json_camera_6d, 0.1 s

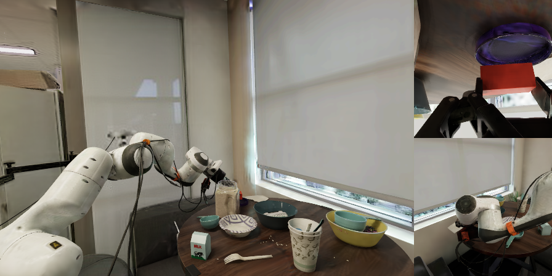R 166 296 1084, 76 66 -3, 8 -5 100, 60. Camera 416, -4 -100 -5
{"arm": {"position": [0.166, 0.296, 1.084], "rotation": [-0.651, 0.754, 0.092, 0.080, -0.052, 0.995], "gripper": 0.060}}

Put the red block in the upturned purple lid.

{"arm": {"position": [0.164, 0.293, 1.097], "rotation": [-0.610, 0.784, 0.117, 0.086, -0.082, 0.993], "gripper": 0.020}}
